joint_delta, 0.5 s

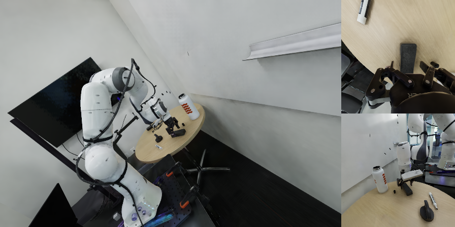R joints 16 37 31 -124 -40 151 125, 349 414 27, 0 -1 -100, 74 68 0, 87. Camera 260 -598 585, 12 92 -36, 77 -32 -55

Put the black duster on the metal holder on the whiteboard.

R499501499496499512501500
